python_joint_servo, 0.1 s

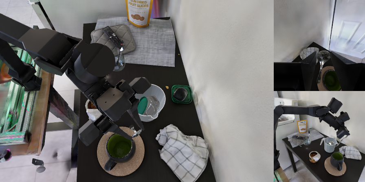R joints -31 105 102 -31 12 15, 435 -308 307, 58 -60 -55, -76 -65 -9, 27. Camera 432 -410 714, 3 45 -89, 100 -7 0
arm.servo_j([-0.548, 1.836, 1.781, -0.543, 0.212, 0.253])
arm.gripper.move(0.027)

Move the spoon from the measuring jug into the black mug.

arm.servo_j([-0.648, 1.788, 1.660, -0.440, 0.168, 0.212])
arm.gripper.move(0.000)
